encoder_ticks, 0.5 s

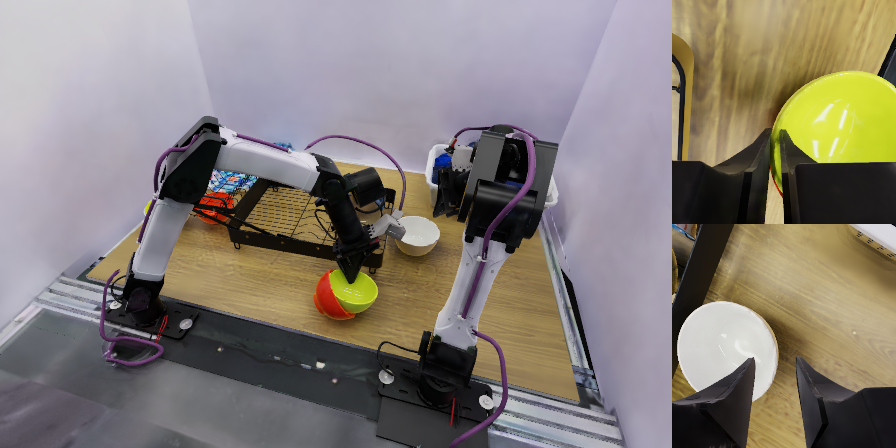R joints -8 102 78 -37 -31 -27, 411 -280 110, 47 47 -75, 51 -84 -20, 35. L joints -57 122 95 -44 26 8, 190 -105 52, -20 -48 -86, -90 -26 35, 8. Camera -330 -207 652, 74 20 -65, 27 -96 0
1963,3211,2932,1626,1694,1744,35,1405,3437,3129,1547,2340,2140,8

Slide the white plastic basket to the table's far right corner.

1963,3211,2932,1626,1694,1744,36,1398,3499,3298,1445,2338,2133,0
